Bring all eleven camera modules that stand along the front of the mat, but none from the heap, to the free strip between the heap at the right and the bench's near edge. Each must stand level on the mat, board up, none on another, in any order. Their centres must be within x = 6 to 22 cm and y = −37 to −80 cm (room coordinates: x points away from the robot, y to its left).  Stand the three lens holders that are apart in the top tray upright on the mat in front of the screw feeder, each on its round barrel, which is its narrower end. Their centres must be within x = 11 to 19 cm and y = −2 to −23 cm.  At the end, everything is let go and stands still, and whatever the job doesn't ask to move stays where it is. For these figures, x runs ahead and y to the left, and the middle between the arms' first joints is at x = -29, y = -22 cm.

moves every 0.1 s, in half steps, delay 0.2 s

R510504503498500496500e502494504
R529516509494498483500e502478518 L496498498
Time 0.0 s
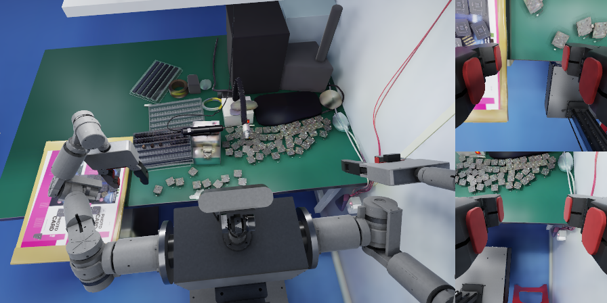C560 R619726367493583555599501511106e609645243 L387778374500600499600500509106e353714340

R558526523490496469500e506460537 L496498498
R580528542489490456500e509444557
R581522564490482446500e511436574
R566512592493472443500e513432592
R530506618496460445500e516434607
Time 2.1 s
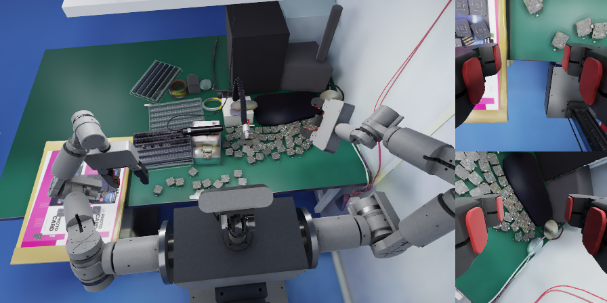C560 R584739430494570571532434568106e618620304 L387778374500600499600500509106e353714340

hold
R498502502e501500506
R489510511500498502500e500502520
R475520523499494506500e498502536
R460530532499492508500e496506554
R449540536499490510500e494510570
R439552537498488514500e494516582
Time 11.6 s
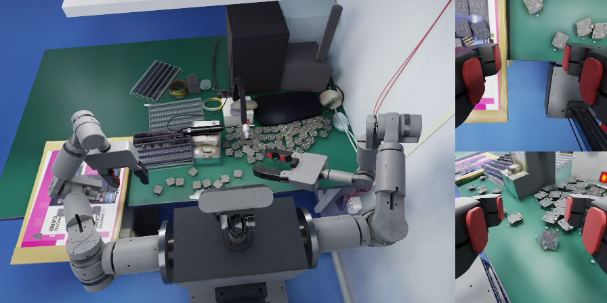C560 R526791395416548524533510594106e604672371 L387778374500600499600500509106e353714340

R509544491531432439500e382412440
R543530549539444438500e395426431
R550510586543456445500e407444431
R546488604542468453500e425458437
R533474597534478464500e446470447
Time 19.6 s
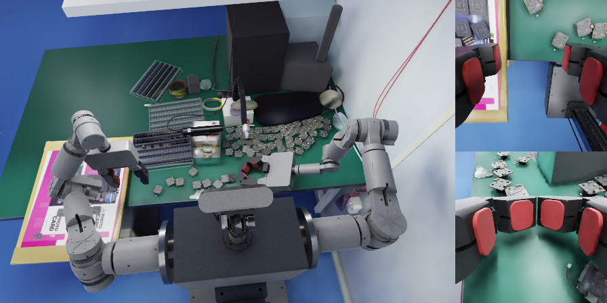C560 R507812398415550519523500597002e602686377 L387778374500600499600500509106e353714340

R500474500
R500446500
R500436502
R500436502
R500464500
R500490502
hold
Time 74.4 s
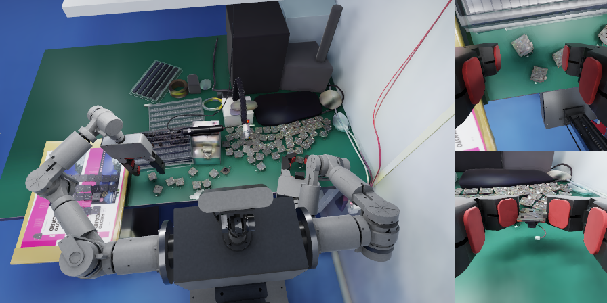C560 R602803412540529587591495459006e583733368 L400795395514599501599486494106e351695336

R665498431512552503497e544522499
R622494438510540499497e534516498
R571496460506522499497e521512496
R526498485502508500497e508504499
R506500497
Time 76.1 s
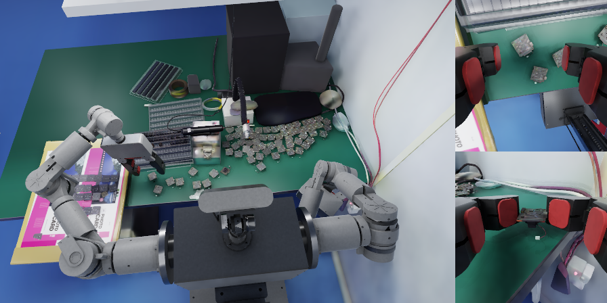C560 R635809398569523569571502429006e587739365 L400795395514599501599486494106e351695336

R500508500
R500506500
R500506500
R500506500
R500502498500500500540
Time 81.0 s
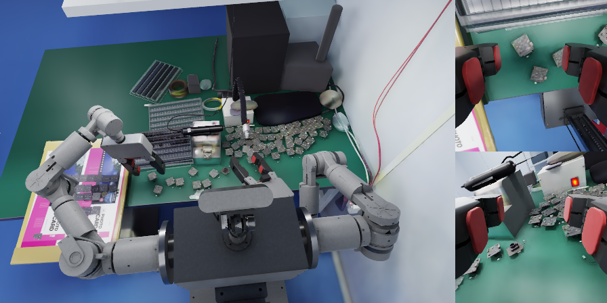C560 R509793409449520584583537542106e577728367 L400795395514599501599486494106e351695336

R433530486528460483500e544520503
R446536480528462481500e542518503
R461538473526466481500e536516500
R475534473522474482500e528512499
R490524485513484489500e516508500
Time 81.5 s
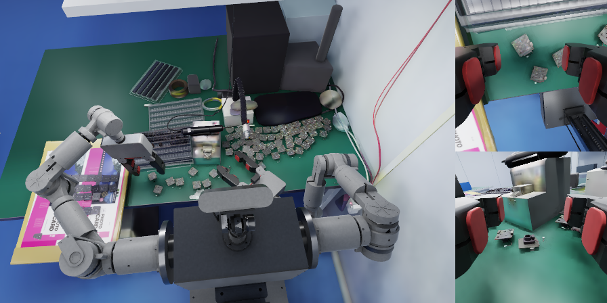C560 R493801405425510566566509574106e587733369 L400795395514599501599486494106e351695336

R497510494504494496500e506502501
hold
hold
hold
hold
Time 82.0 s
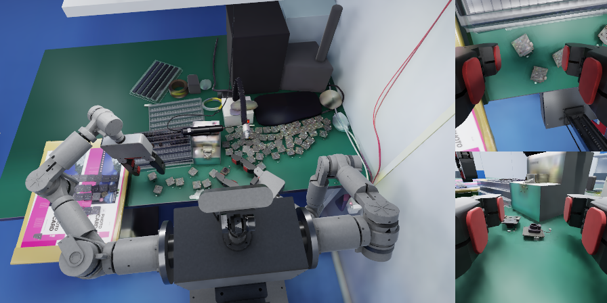C560 R492804403421510561561501579106e590734368 L400795395514599501599486494106e351695336

R500502500
R500504500
R500506500
R500506500
R498504500
R498504500
R500506500
R500506500
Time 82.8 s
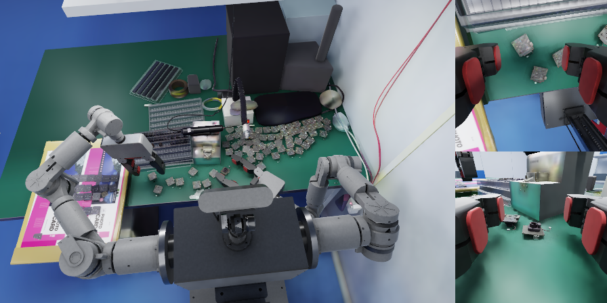C560 R492806403421510561561501579106e590735368 L400795395514599501599486494106e351695336

R498504500
R498506500
R500506500
R500504500
R500504502
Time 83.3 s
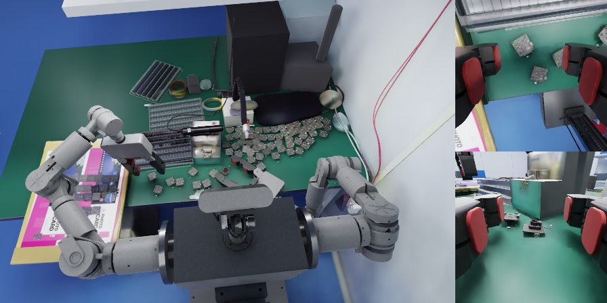C560 R491807403421510561561501579106e590736367 L400795395514599501599486494106e351695336

R500506502
R498506500
R498506500
hold
R500504500
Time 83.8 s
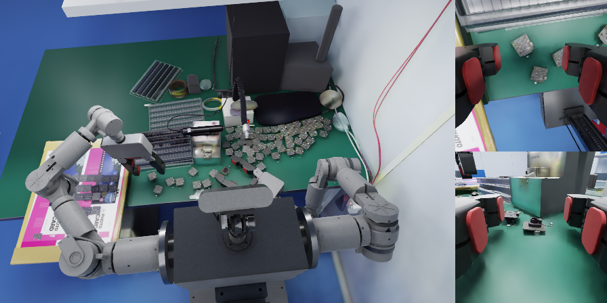C560 R491808403421510561561501579106e590737367 L400795395514599501599486494106e351695336

R500506500
R500506500
R500504500
R500506500
R500506500
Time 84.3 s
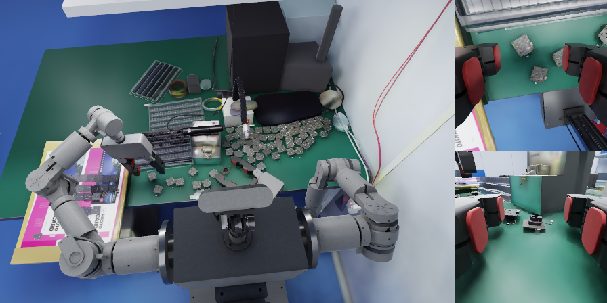C560 R491809403421510561561501579106e589738366 L400795395514599501599486494106e351695336

R500506500
R500504500
R500504500
R500506500
R500506500
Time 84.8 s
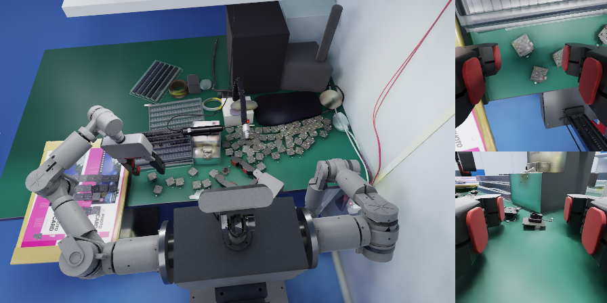C560 R491810403421510561561501579106e589739366 L400795395514599501599486494106e351695336

R500504500
R500506500
R500506500
hold
R500502500
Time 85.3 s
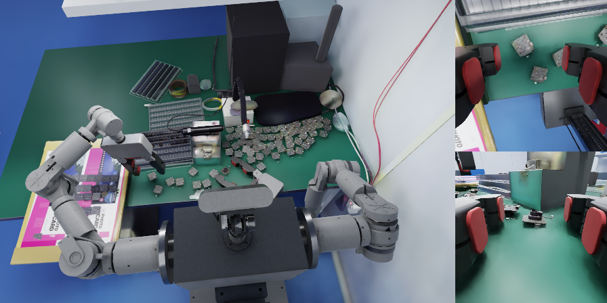C560 R491811404421510561561501579106e589740365 L400795395514599501599486494106e351695336

R500504500
R500504500
R500504500
R500506500
R500506500
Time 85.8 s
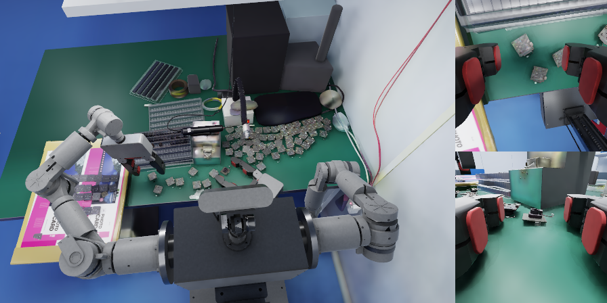C560 R491812404421510561561501579106e589740365 L400795395514599501599486494106e351695336

R502504500
R500504500
R500504500
R502506500
R500506500
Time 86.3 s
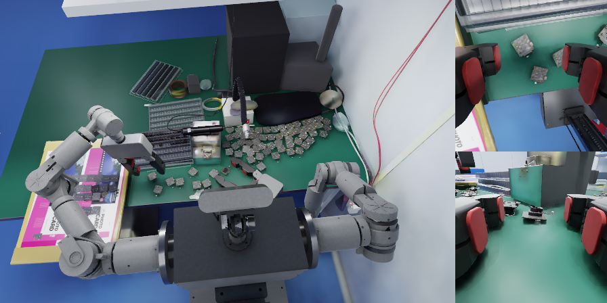C560 R491813403421509561561501579106e589741364 L400795395514599501599486494106e351695336

R500500500
hold
R500500502
hold
hold
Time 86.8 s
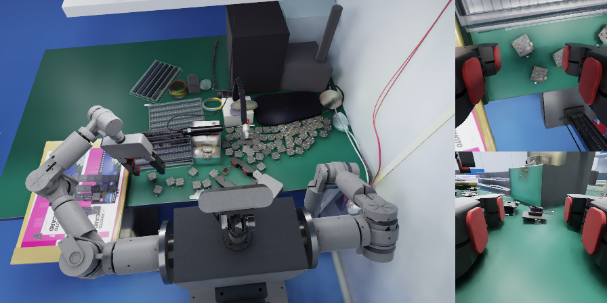C560 R491813404421509561561501579106e589741364 L400795395514599501599486494106e351695336

R500502500500500500460
R502502500500500500460
R502500500500500500460
R500500498500500500460
R500502498500500500472
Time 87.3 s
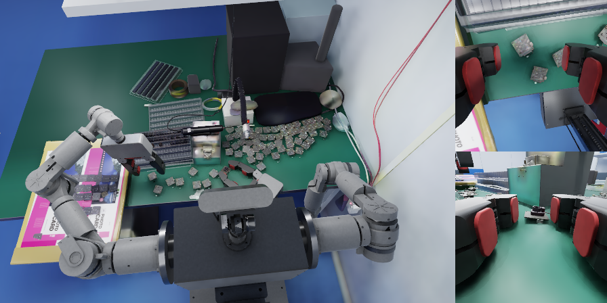C560 R491813404422509561562501579039e589741364 L400795395514599501599486494106e351695336

R500502500
hold
R498500502
R498500502
R498500500
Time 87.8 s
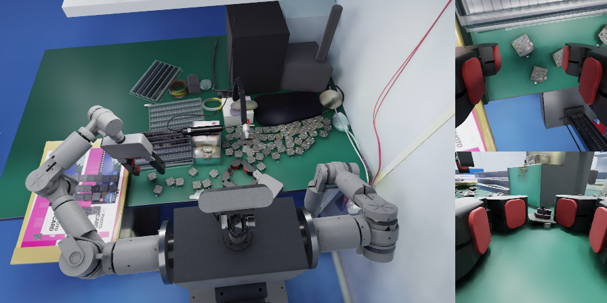C560 R491813404421510561562501579006e589740365 L400795395514599501599486494106e351695336

R498480500
R500460500
R502446500
R502442498
R502446500
R500452500
R500474502
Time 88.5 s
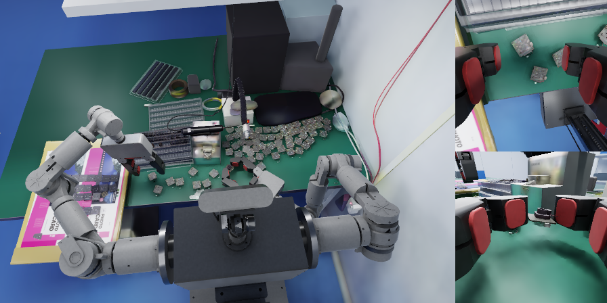C560 R491801403421510561561501579006e589733369 L400795395514599501599486494106e351695336

R500492502
hold
hold
R495494495504496498497e498494502
R482474484515484496497e495476507
R471452468529468491497e492450517
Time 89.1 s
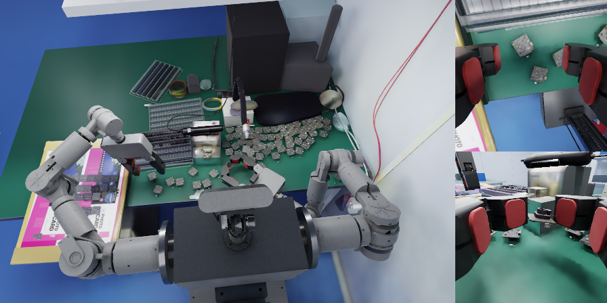C560 R491797403421509560561500579006e589726372 L400795395514599501599486494106e351695336

R470440450540454485497e489424521
R483444436549444478497e489402523
R513464425556438468497e488388517
R551490427559434461497e489378509
R595512445560434453497e490372499
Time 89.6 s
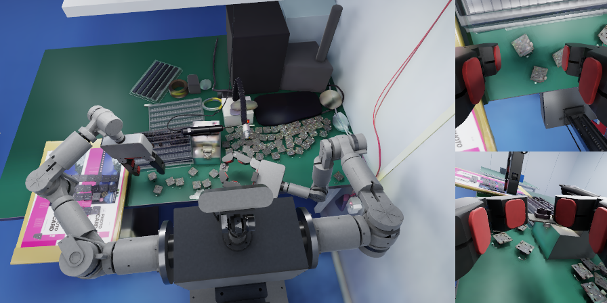C560 R487784388403509524518459590006e587707375 L400795395514599501599486494106e351695336

R638528472557440446497e493372487
R673526504553448444497e497374477
R694516529549456443497e498386470
R698502545543464447497e498400466
R681490549534474454497e500420468
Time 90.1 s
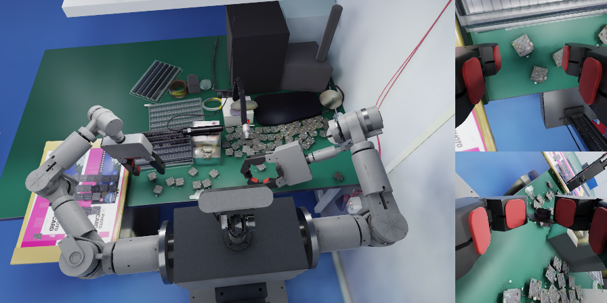C560 R525790383416554489449431551006e585677372 L400795395514599501599486494106e351695336

R640482543524484465497e499440472
R586484526513492477497e498464482
R531492510505498493497e499486492
R506498501
hold
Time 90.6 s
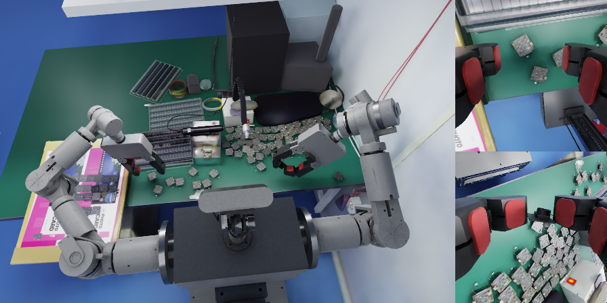C560 R556787392436576491425441530007e585662366 L400795395514599501599486494106e351695336

hold
hold
R529520513505496491497e496504502
R607560547518490470497e492512503
R701590586531482445497e489520507
R767584614537472428497e485524506
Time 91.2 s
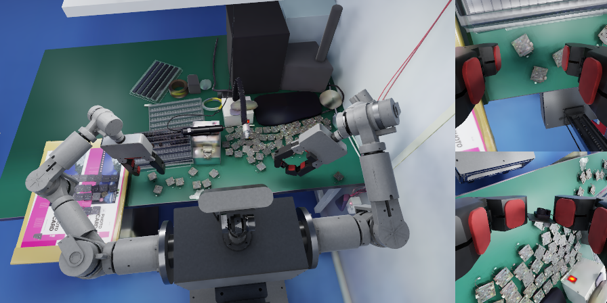C560 R565793396443582494419446524007e584663367 L400795395514599501599486494106e351695336

R785546628537468424497e485526506
R744504615530470435497e489522505
R656486577517478458497e494514503
R559492529506490485497e498506502
R509500505
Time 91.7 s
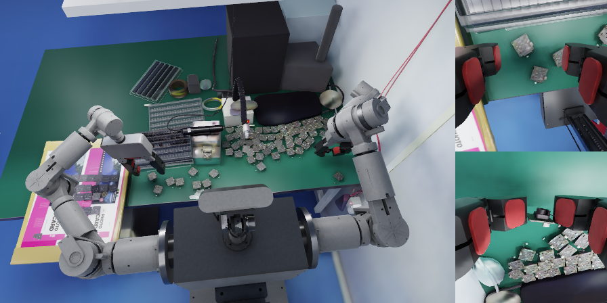C560 R628803424498599513400499493007e582668368 L400795395514599501599486494106e351695336

hold
hold
hold
R500512500
R502524498
R502518498
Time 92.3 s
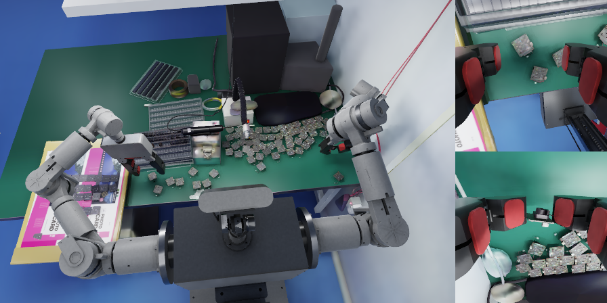C560 R629804425498599513400499491008e582670368 L400795395514599501599486494106e351695336

R502518500
R502524500
R502518498
R502520498
R504526500
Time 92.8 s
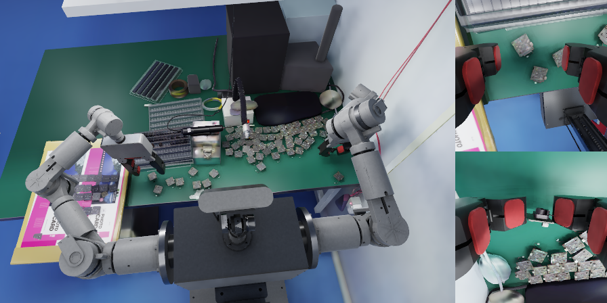C560 R629810425498599514400499491008e583673370 L400795395514599501599486494106e351695336

R502518500
R500510498
R500506500
R502506500e506492499
R502506500e506492499
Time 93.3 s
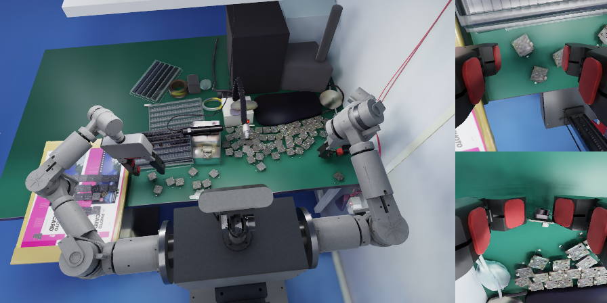C560 R629813425498599513400499491008e583674371 L400795395514599501599486494106e351695336

R500504500500502500540
R500500500500500500540
R500498500500500500540
R500500500500500500540
R500492500500500500540
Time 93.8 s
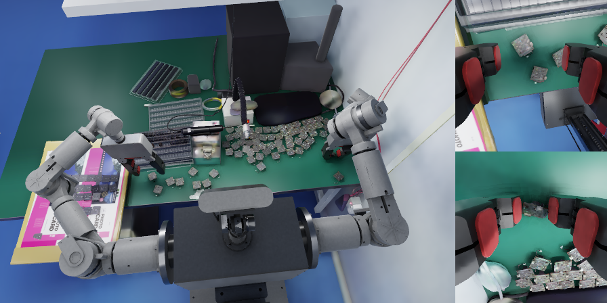C560 R630814425498599514400500491059e584673371 L400795395514599501599486494106e351695336

R500484500500500500533
R500468500500500500515
R500454500
R502450500
R500452500
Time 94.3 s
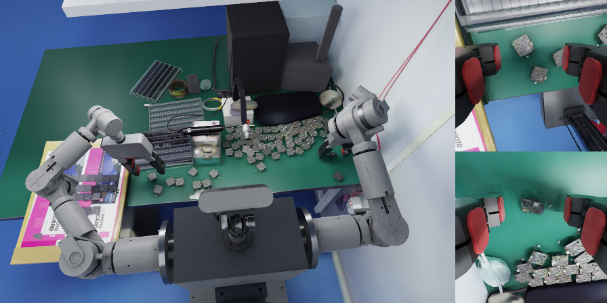C560 R629808425498599514400499491106e584671370 L400795395514599501599486494106e351695336

R500472500
R500492500
hold
hold
hold
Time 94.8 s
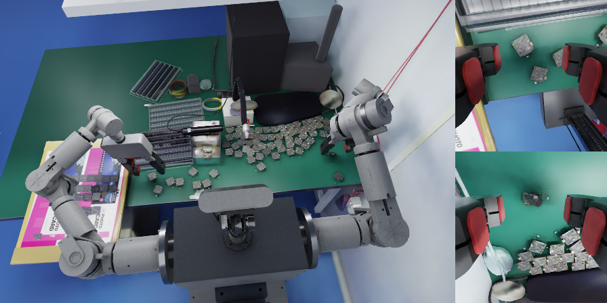C560 R629801425498599514400499491106e584667368 L400795395514599501599486494106e351695336

hold
R500500498500496498500e498500500
R496502498498486498500e502502502
R490502497494472499500e509506505
R488502497492458499500e515510508
R487502494492448499500e517512510
R489502489490440499500e519512510
R491500487490434499500e521514511
